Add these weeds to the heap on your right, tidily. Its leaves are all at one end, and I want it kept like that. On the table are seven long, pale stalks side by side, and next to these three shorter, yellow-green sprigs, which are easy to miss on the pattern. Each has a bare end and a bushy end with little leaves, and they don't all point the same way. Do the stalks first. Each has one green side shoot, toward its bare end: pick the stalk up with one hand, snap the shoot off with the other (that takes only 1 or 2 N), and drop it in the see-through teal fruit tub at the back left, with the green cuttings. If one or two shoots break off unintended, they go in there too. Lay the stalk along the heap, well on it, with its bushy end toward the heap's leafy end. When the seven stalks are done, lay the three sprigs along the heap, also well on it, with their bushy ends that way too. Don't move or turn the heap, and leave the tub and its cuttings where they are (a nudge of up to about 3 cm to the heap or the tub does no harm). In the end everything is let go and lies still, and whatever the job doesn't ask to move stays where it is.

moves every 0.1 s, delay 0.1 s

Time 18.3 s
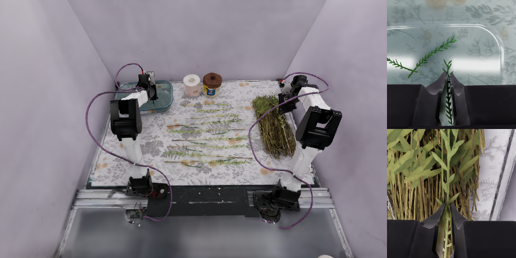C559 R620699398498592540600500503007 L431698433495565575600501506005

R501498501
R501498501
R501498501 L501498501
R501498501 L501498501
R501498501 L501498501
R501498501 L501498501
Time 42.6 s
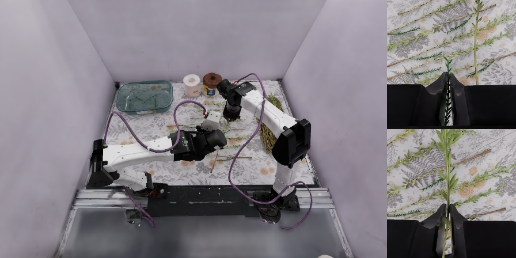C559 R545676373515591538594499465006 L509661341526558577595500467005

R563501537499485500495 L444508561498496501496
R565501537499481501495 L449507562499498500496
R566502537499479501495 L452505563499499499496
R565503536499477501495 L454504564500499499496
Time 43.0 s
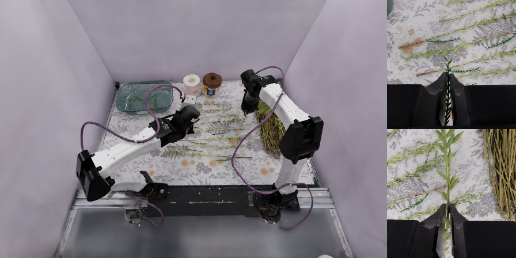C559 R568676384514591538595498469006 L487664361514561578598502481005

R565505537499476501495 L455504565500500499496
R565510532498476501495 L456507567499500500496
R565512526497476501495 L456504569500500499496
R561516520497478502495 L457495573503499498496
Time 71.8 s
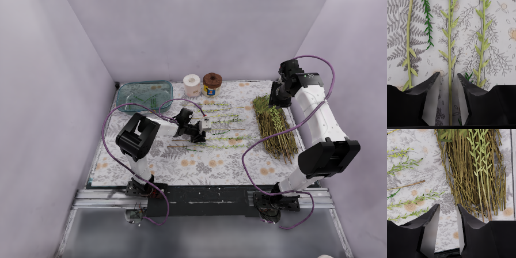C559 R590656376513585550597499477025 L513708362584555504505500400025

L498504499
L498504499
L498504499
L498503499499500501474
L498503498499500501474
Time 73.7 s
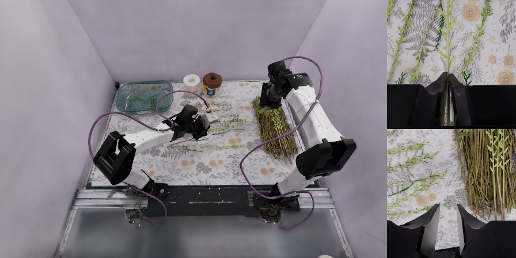C559 R579656375509586550598501480025 L513687358574561529536501407005

R432524484491514500500 L524454493505446493496
R435522487492515499500 L525456494506447491496
R448520491494514499500 L524463495507451490496
R457518493496513498500 L521473495506455491496
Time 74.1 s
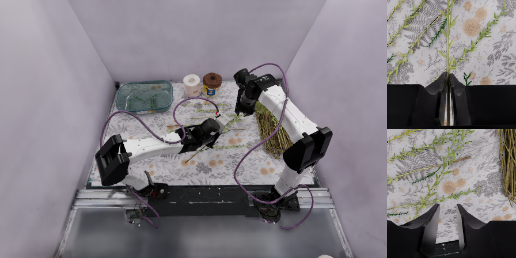C559 R551664371509591541597501475025 L523680349550562560574505433005

R471515494498511497500 L516478495505464492495
R479511496499509497500 L513478495505471491495
R491506497500506496500 L508476501505480491495
R500503498500505496500 L504475504504487491496
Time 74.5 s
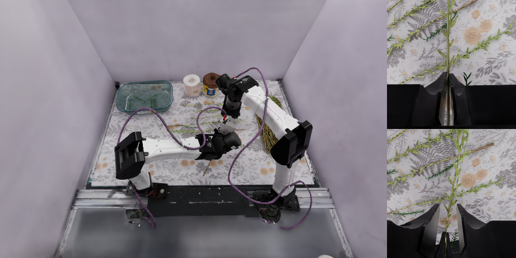C559 R538668369511592537595501469025 L528680344529561574591508458005

R506501498501504496500 L504476506504492491496
R507501499501503496500 L506476506503495491496
R506501499501502496500 L508475505503497491496
R506501499500502496500 L509476504503498492496
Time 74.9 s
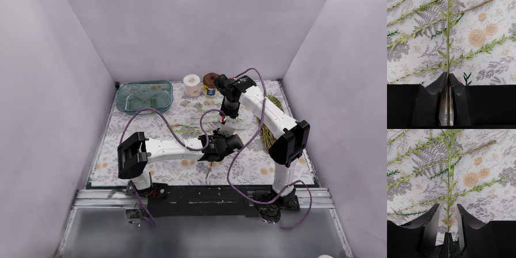C559 R538668369512592537594501467025 L527680345523559577594508466005

R506502498500501496500 L508478504503498492496
R504502498 L505483503502499494496
R502501499 L503489501501500496496
R501502499 L502491500501500497496
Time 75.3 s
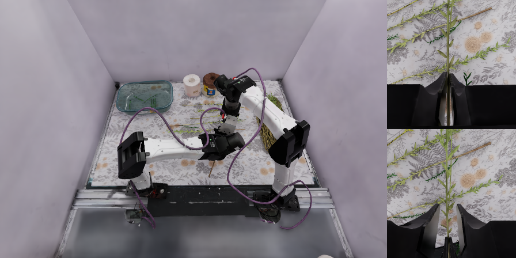C559 R539668369515591538594499465025 L529676346524557579594505468005

R500502499 L502492500
L502494500
R500502499 L501498500
hold
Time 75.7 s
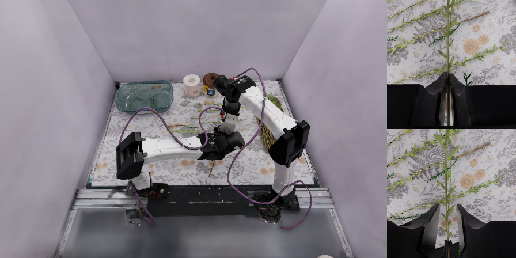C559 R539668369515591538594499465025 L529674346525556579595503468005

hold
hold
hold
hold
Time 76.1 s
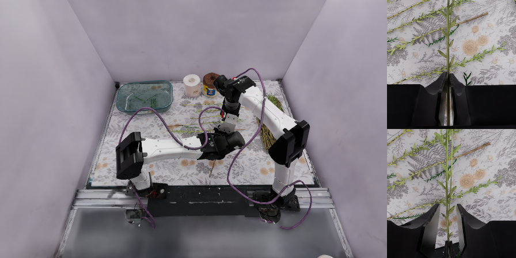C559 R539668369516591538594498465025 L529674346526555579595502468005

hold
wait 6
R498507500
R498514501
R497519501
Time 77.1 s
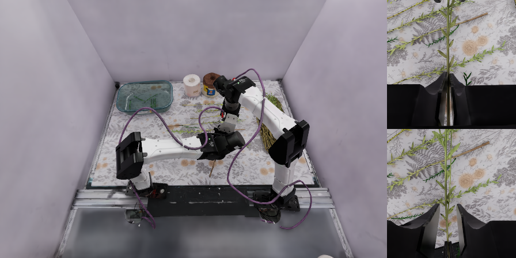C559 R540670369517592536594497465025 L529674346526555579595502468005

R495518504502500502500
R494511506504500503500
R493504507505500504500
R493496507506500505500
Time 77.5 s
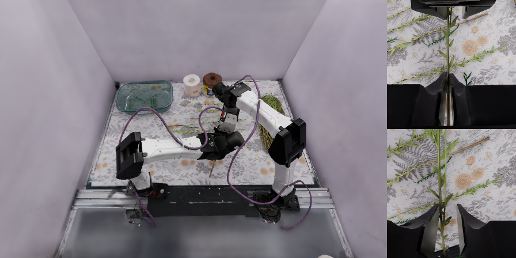C559 R541678367519593532594493466025 L529674346526555579595502468005

R493492507506500504500
R494490506505500504500
R495488505505500504500
R495488504505500504500
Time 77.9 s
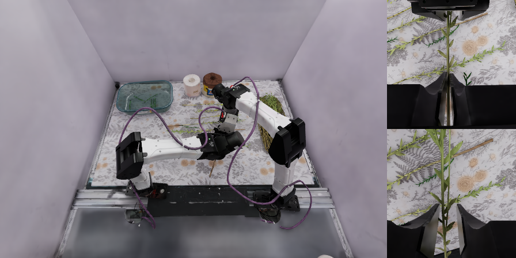C559 R540680368518592533594494466025 L529674346526555579595502468005

R495488504505500504500
R496489504504500503500
R497490502503500503500
R499494501
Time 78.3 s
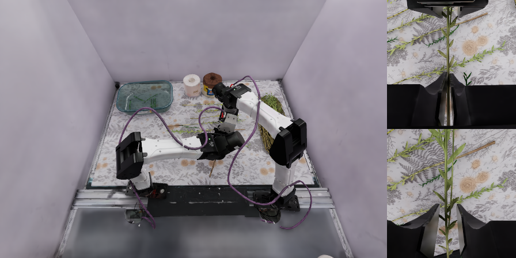C559 R539678369516592536594497466025 L529674346526555579595502468005

R499497501
hold
hold
hold
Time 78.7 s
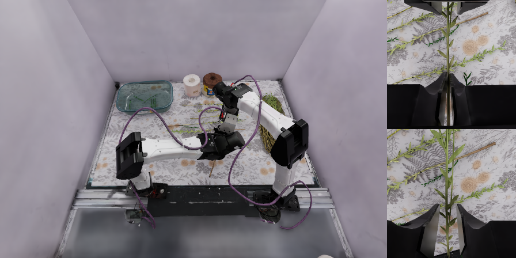C559 R539677369515591537594498466025 L529674346526555579595502468005

R499500500500500500475
R500500500500500500475
R500501500500500500484
R500500500500500500494
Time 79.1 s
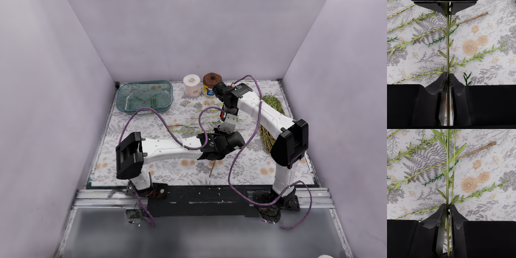C559 R539677369515592537594498466007 L529674346526555579595502468005

R500500500500500500495
R500500500500500500495
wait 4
L500500500500500500519
L500500500500500500519
L500500500500500500516
hold
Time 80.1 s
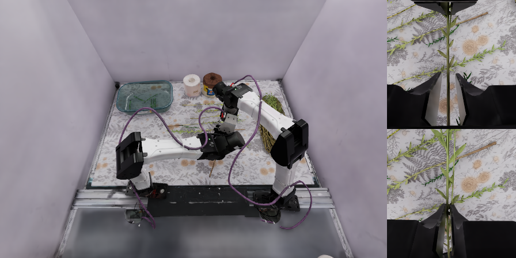C559 R539677369515592537594498466006 L529674346526555579595502468022

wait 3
L501492497499502500500
L502485495499504500500
L507484485499507500500
L512483475499510499500
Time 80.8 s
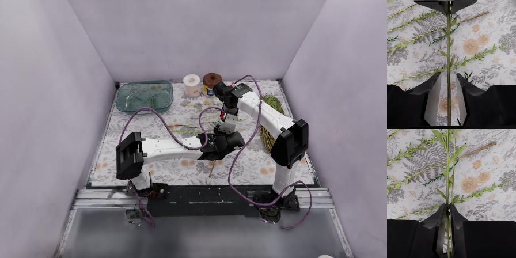C559 R539677369515592537594498466006 L529674345525556579594504467023

L515483472499510498500
L514484474498509497500
R499500504 L512485481498506496500
R498499505 L511486486497505496500
